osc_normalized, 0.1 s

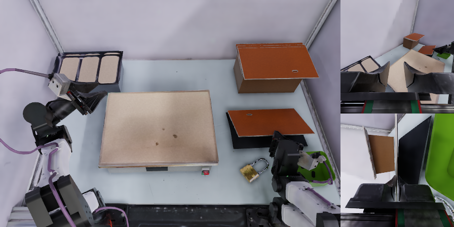R 290 -339 86, 83 -42 -36, -40 0 -92, 5. L 317 289 312, 71 -69 14, -70 -71 0, 42. Camera -169 34 937, 54 3 -84, 4 -100 -2

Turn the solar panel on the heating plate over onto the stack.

[-0.006, -0.001, -0.018, -0.008, 0.096, 0.004, 0.52, 0.000, 0.000, 0.000, 0.000, 0.000, 0.000, 0.05]
